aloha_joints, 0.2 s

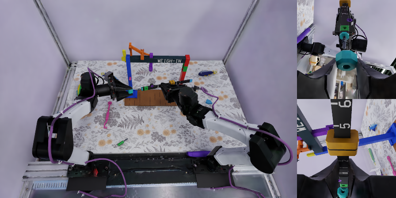R joints 40 71 39 17 23 101, 334 -68 244, 93 28 -22, -24 2 -97, 16. L joints -7 81 44 24 67 -91, 292 101 261, 26 -96 -8, 24 -2 97, 32. Camera -199 42 899, 57 -4 -82, -3 -100 2
[-0.115, 1.419, 0.760, 0.427, 1.177, -1.588, 0.36, 0.699, 1.231, 0.679, 0.295, 0.397, 1.761, 0.18]

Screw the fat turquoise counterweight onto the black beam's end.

[-0.130, 1.432, 0.760, 0.438, 1.164, -1.595, 0.00, 0.699, 1.231, 0.679, 0.295, 0.397, 1.761, 0.00]
